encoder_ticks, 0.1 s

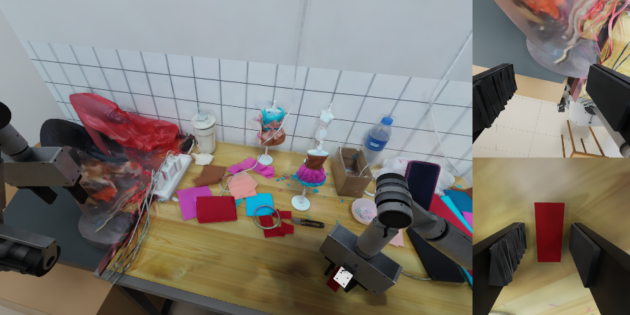R joints 132 -65 -115 -112 53 116 -68, 341 -271 17, 0 0 -100, 71 71 0, 45. L joints 38 83 -99 -111 -24 148 -33, 481 440 170, 8 0 -100, 1 -100 0, 72. Base. Camera 129 2 648, 73 0 -69, 0 -100 1
3547,1303,744,773,2654,3373,1270,45,2483,2992,926,783,1777,3734,1676,72,0,0,2048

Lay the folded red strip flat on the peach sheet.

3545,1303,742,776,2651,3367,1268,43,2483,2992,926,783,1777,3734,1676,72,0,0,2048
